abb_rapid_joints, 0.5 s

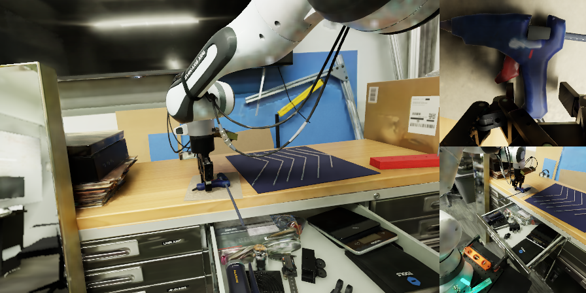R joints 16 44 0 -76 -1 120 -71, 706 200 20, -2 -1 -100, -100 6 2, 51. Camera 73 357 298, 92 -31 -23, -33 -94 -7
MoveAbsJ [15.7,44.1,0.1,-76.2,-0.6,120.2,-70.7], vmax, fine, tool0;
g_MoveTo 50.9;

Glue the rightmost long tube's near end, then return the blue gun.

MoveAbsJ [15.7,44.3,0.1,-75.8,-0.5,121.0,-70.7], vmax, fine, tool0;
g_MoveTo 0.0;
